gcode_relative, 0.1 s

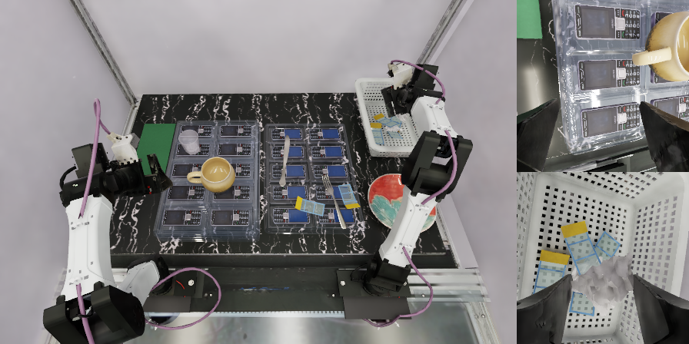R 578 -481 134, 74 -15 -66, 15 -91 37, 61. L 242 316 180, 65 -27 -71, -4 -95 32, 84. Camera -122 9 856, 51 2 -86, 1 -100 -2

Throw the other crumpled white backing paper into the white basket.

T1 G91 G1 X2.2 Y-1.8 Z-6.1 A0.0 B0.6 C0.0 S56.9
